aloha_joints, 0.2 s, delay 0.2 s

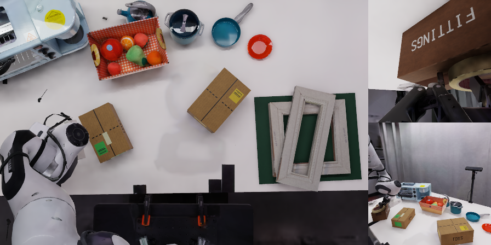R joints 38 30 4 -120 81 141 -135, 383 485 109, -20 68 -70, -96 -27 1, 40. Camera 441 -23 1165, 6 -2 -100, 0 -100 2
[0.663, 0.532, 0.070, -2.094, 1.415, 2.467, -2.353, 0.46]

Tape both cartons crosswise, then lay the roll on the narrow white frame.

[0.669, 0.544, 0.070, -2.089, 1.440, 2.493, -2.373, 0.00]
